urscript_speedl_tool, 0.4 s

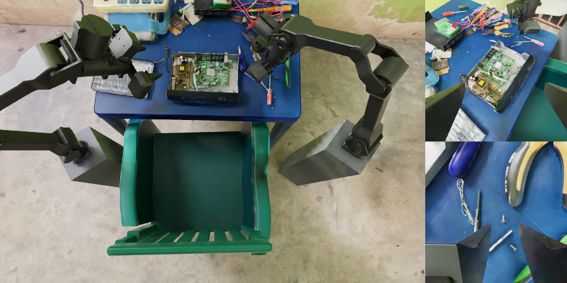R 190 856 463, -8 99 10, 76 0 65, 29. L -170 629 358, 63 67 40, 53 1 -85, 86. Camera 897, -1 98 22, 100 1 0

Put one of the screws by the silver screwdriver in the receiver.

speedl(in_tool([-0.003, 0.000, 0.024, 0.00, 0.00, 0.00]), a=5) # right
rq_move(203) # right
speedl(in_tool([0.000, 0.000, 0.000, 0.00, 0.00, 0.00]), a=5) # left
rq_move(0) # left
